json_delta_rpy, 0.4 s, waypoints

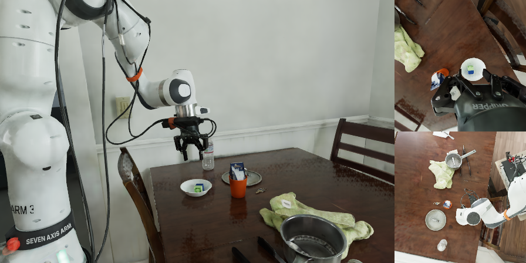R 531 44 177, -1 -12 -99, -36 93 -11, 63. Camera -102 -626 493, 69 69 -22, 70 -71 -5

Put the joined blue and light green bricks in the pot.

{"arm": {"position": {"x": 53.5, "y": 32.5, "z": -110.0}, "rotation": {"roll": 4.2, "pitch": -1.5, "yaw": 5.0}, "grip": 0.75}}
